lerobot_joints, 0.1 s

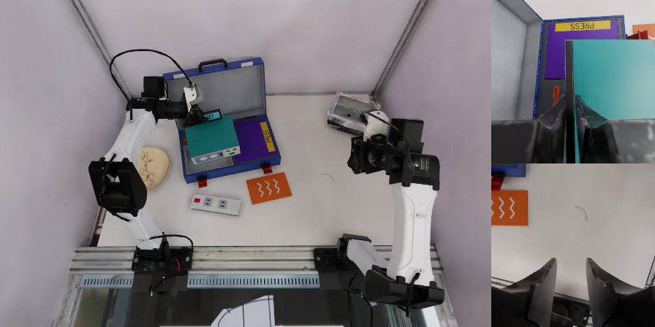R joints -9 58 78 -70 -16 -17, 220 -302 284, 67 19 -72, 26 -97 -1, 30. L joints -4 104 94 -43 57 56, 426 158 237, 29 -86 -42, -96 -26 -14, 7. Camera -179 -3 962, 50 3 -86, 0 -100 -3
{"right_j1.pos": -9.0, "right_j2.pos": 57.7, "right_j3.pos": 78.3, "right_j4.pos": -69.5, "right_j5.pos": -16.5, "right_j6.pos": -17.5, "right_grip.pos": 35, "left_j1.pos": -4.1, "left_j2.pos": 103.5, "left_j3.pos": 94.4, "left_j4.pos": -42.8, "left_j5.pos": 56.6, "left_j6.pos": 55.7, "left_grip.pos": 8}

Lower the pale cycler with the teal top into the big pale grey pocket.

{"right_j1.pos": -9.0, "right_j2.pos": 57.7, "right_j3.pos": 78.3, "right_j4.pos": -69.5, "right_j5.pos": -16.5, "right_j6.pos": -17.5, "right_grip.pos": 36, "left_j1.pos": 0.9, "left_j2.pos": 104.5, "left_j3.pos": 93.4, "left_j4.pos": -47.1, "left_j5.pos": 65.4, "left_j6.pos": 63.4, "left_grip.pos": 0}
